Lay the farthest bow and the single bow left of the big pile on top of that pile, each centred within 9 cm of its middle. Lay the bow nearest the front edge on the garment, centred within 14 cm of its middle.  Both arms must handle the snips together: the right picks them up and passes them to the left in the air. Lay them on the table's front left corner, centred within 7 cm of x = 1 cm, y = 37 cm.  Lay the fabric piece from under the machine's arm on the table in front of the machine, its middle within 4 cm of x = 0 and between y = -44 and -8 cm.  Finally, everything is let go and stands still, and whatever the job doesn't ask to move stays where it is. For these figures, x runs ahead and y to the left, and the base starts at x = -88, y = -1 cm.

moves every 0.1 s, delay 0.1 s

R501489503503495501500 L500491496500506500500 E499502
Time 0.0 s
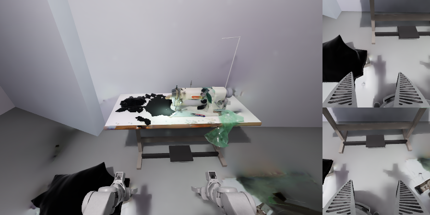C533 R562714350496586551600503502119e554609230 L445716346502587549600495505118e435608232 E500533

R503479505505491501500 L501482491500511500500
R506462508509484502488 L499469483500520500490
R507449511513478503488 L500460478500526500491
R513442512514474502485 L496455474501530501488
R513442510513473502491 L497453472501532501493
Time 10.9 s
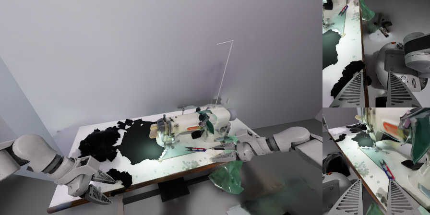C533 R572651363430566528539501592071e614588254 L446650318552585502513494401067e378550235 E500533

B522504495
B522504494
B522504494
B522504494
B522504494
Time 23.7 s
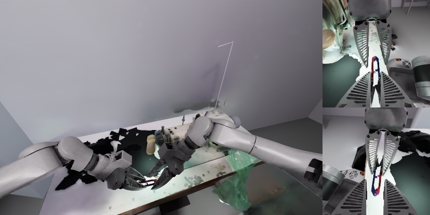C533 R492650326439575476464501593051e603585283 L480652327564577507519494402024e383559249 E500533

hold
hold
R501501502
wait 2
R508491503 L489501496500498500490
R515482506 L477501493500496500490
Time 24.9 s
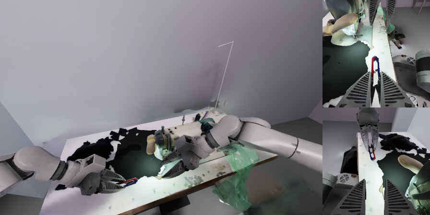C533 R508640335428569504497491600052e622574267 L451651322561577520535496407024e382554225 E500533

R537515496503528506500 L438509470497488499490
R536514496503528507500 L437508472497489499490
R536512497503528507500e517464453 L436507475498489499490
R535510498504528507500e507480454 L436511477499490499490
R535516493503531510500e499498446 L436515478499491500490e502489488
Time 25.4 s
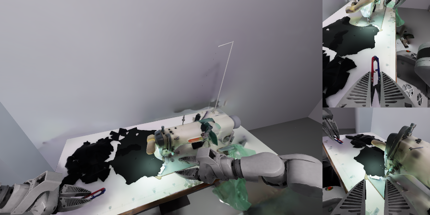C534 R523641341431558543541483589052e633561240 L418654310557576530552494415024e386553206 E500533

R540519491503537512500e493512435 L446520482500495500490e496489502
R546519493503541512500e482528423 L458524485
R548519493503540512500e471538420 L478521493
R538514494502534512500 L491514501
R533505505505530511500 L498506502500500500525e494492510
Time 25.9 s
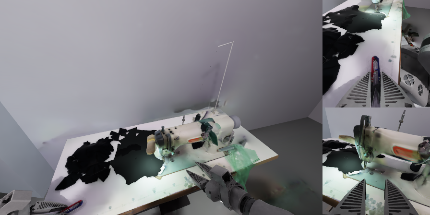C533 R541647341460544580586488550052e624571215 L401665303556577532556493418024e386552207 E500533

R533501510506530510500 L499500502500500500525e494487509
R531500512506529509500 L501499498500501500523
R529498513507527508500
R522498511506521507500
R516498509504515505500e464519489 Le497491505
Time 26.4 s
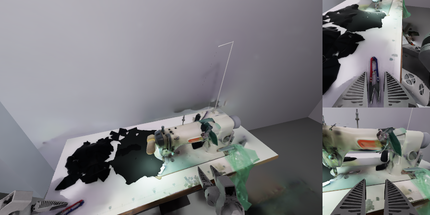C533 R556650344496533594600497505052e605586199 L400665304555577532556494417047e384549209 E500533

R508496506502507503500 Le497491505
R503497504501503501500 L501501498
R501499502
hold
R499499501
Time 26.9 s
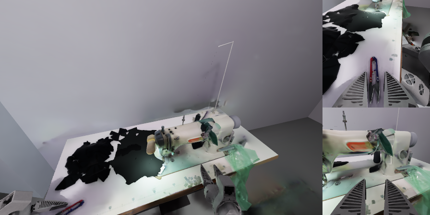C533 R558649345502531595600499498052e598590197 L400665304555577532556494417047e384548210 E500533

R499498502
R499498502
hold
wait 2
R497502512 L497489503
R495505524 L494478506
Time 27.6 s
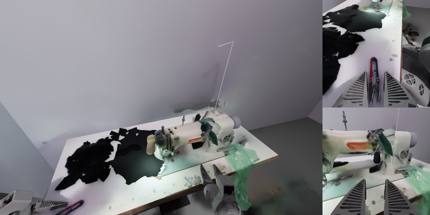C533 R558649347502531595600499498052e596592200 L400664304555577533556494418047e384547210 E500533

R492509544 L485474516498490501500
R489512558 L477477523496481502500
R489510566 L473488524495475502493
R489509566 L472496525495472502493
R491506551e474519537 L471499527495471502492
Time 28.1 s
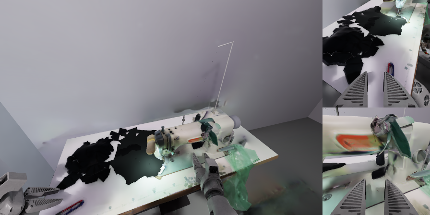C533 R553656372502531595600499499052e588603215 L388654315540580545580492441039e384544207 E500533

R494503537e480512526 L471497528495471503500
R498501518 L472496528496472503494
R501499507 L475495528497474503500
L482495522498481502500
L488494517499488501500
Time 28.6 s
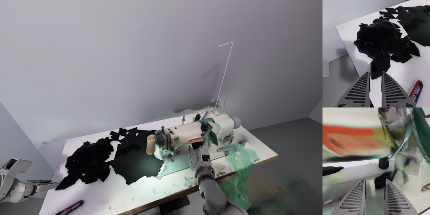C533 R551657381502531595600499498052e582607224 L376654326514585551599494484032e385549208 E500533

L495496510500494500500
L499497505
hold
hold
hold
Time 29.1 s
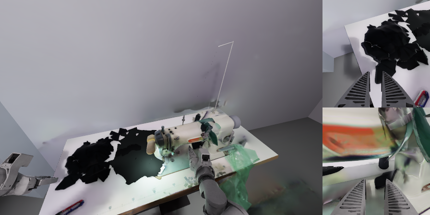C533 R551657381502531595600499499052e583607226 L375653328511585552599494490032e385553211 E500533

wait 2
R500504513499497501489 L503508506
R500508525498494501489 L504517512
R503511533498493500479 L502519516
R503513535498492500486 L500518517
R503512524499496499493 L498514513
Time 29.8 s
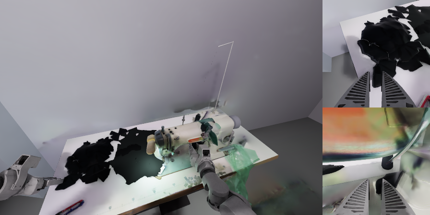C533 R551662392491534594600501509025e584608232 L378662331512585551599493489032e384555214 E500533

R503510512 L496510509
R498505503500500500474 L496505505501501502468
R497501501500499501474 L495501503500501502468
R497500500500499500492 L496501500500500501487
R498500500500500500492 L497500500500500501493
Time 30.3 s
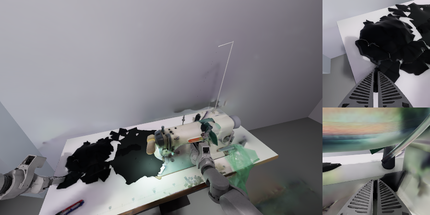C533 R552664395491534594600500510008e583608237 L377664334511585552599494488008e384556217 E500533

R499500500500500500492 L497500499500500501493
L497500499500500501493
L497500499
L498500500
hold
hold
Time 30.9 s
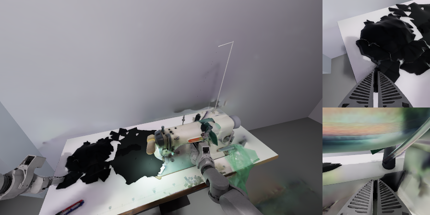C533 R551664395491534594600500510008e585608235 L377664334511585552599494488008e384555217 E500533

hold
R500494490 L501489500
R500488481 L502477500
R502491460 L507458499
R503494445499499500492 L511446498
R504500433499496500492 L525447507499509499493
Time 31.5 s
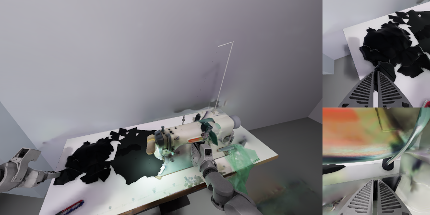C534 R551659383490534594599500510008e589604226 L377648335510585552599495489003e383551218 E500533

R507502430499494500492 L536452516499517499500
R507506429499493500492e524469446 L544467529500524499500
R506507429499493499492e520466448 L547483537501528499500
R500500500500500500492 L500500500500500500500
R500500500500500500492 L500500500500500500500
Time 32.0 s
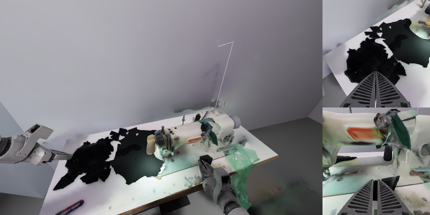C534 R555660357484534593599500517008e599594206 L390633347523584549593496463000e380540227 E500533

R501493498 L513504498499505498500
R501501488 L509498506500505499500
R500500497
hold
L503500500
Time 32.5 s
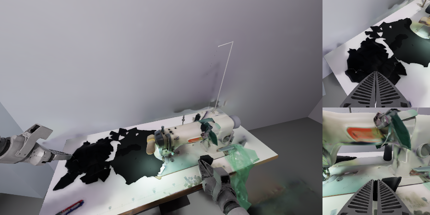C533 R554659357483533593598500518008e599594205 L392635345526584547591494460000e380540226 E500533

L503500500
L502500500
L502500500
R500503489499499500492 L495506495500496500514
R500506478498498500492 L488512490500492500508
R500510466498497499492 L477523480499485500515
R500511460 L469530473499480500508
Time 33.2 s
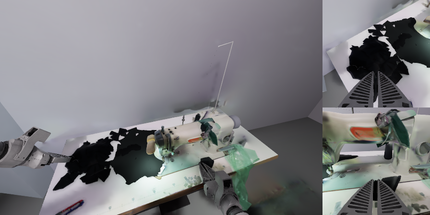C534 R554660350481534592598500521008e600591202 L387639341521584549595494471010e381545222 E500533

R499513465 L467532470499478500516
R499514472 L468532471500478500512
R499510485499500501526 L476523479500484499511
R500505494500500501526 L485516486500489499507e507510488
R500503498500500500521 L492507494500495500500
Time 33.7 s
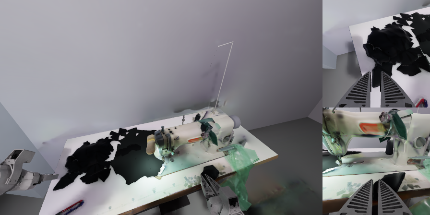C534 R554663340480534592598499522029e601587196 L374652329505585553600493501029e385556211 E500533

R499503498 L496504496
R498502498 L499501498
R499502498
R500502499
R500502499
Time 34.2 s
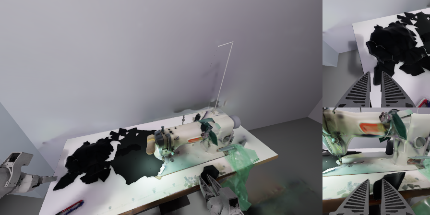C534 R554663340480534592598499522032e601587196 L374653328504585552600494502029e386556210 E500533

hold
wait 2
L499505504
L499510506500502500500
L497517509
L497520511
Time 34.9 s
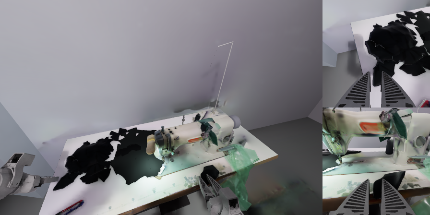C534 R554664340480534592598499522032e601587196 L374657330506585552600493501029e385556212 E500533

L497517512
L496513511
L496506507
L496501503
L497500501
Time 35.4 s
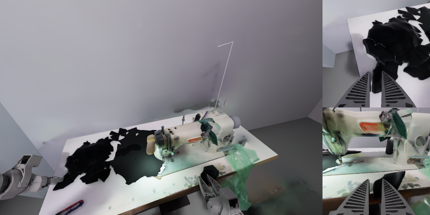C534 R554664340480534592598499522032e601587196 L374663333506585552600493500029e385558216 E500533

L497501501
L497501501
L497501500
hold
hold
hold
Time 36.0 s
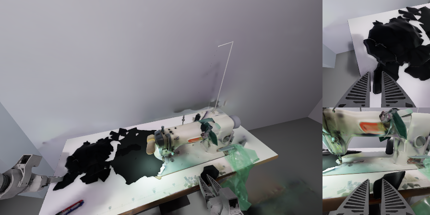C534 R554664340480534592598499522032e601587196 L373663333505585552600494501029e385558216 E500533

L499501500
L500502500
L500502500
L500502500
L500502500
L500502500
L500502500
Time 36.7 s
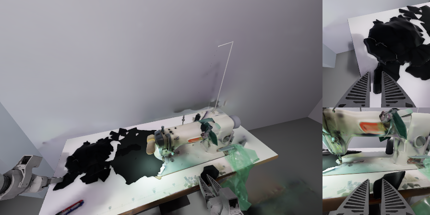C534 R554664340480534592598499522032e601587196 L373664333505585552600494501029e385558216 E500533

L500503500
L500503500
L500500500
L500500500
hold
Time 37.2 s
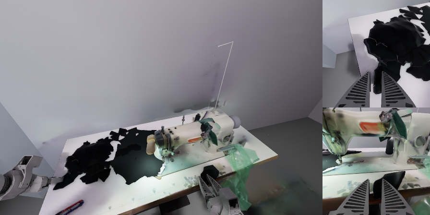C534 R554664340480534592598499522032e601587196 L373664334505585553600494501030e385558217 E500533

hold
L501501499500500500470
L501500499500500500470
L501500499500500500488
L501500499500500500493
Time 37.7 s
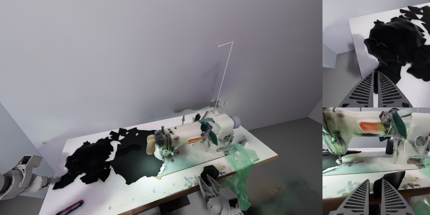C534 R554664340480534592598499522032e601587196 L373664334505585553600494501008e385558217 E500533

L501500499500500500493
L500500500500500500493
hold
hold
R501494494 L501497492
R502488488 L502495483
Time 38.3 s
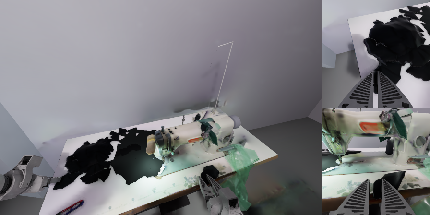C534 R553663339480534592598500522032e602585195 L373663333505585553600494501008e385558215 E500533

R505477478500500500526 L505484482
R506468470500500500526 L507473486
R505465467500499500540 L509464494
R504466468499499500540 L508462498
R502475475499499500540 L514459507500505499493
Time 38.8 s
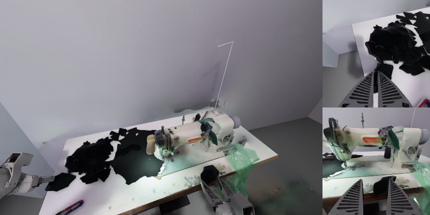C534 R557648327480534592598499521086e608573188 L374649328504585553600494501008e385552211 E500533

R500484481499499501534e504477488 L520457513500509499493
R501492491500500500520e499490492 L534466524500518499493e486462524
R500496496500500500508 L543477532501526500493e484456536
L545489537501530500493
L542493540500530501493
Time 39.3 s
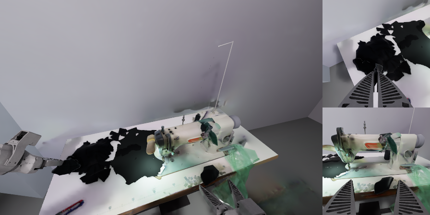C534 R557644322479535591598500522118e611565185 L389634341522584550595494468008e381540223 E500533

L526502547500523501493
L509509554501517500493
L492512554502509500493e508492564
L483511553502503501493e505510552
L479505560504500500493e501534542
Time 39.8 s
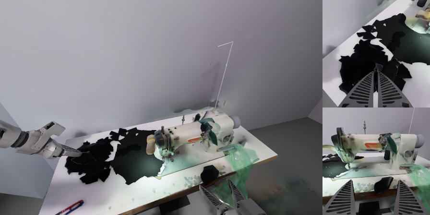C533 R557644322480535592598499522118e611565185 L394645356534586538584491446008e381533249 E500533

L475504571506500501493e503548545
L479512572506501500493e506555549
L488518573505502499493e511555555
L499516569505503498493e514547555
L506511562505503498493e516534550
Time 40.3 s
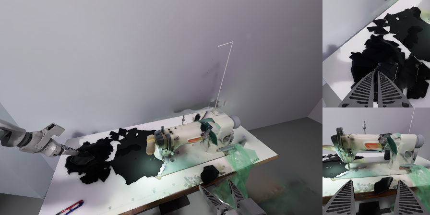C533 R557644322480535592598499522118e611565185 L381656369531586539585493447008e382546259 E500533

L510496545505502498529e511516531
L506491521503500498529
L502495505501500499522
L500498501
hold
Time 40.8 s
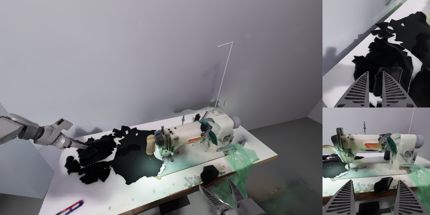C533 R557644322480535592598499522118e611565185 L384656381534584542584494446034e385553269 E500533

hold
hold
hold
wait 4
L498502497500503500500
L496504492500506501500
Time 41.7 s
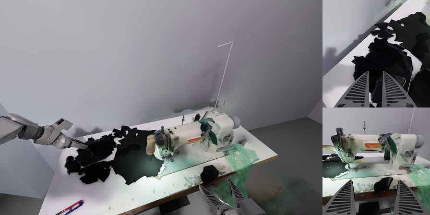C533 R557644322480535592598499522118e611565185 L384655380535584542583494444034e385553269 E500533

L494506489499509501500
L493506487499510501500
L494503492500508500496
L495504492500507500500
L498502496500504500500
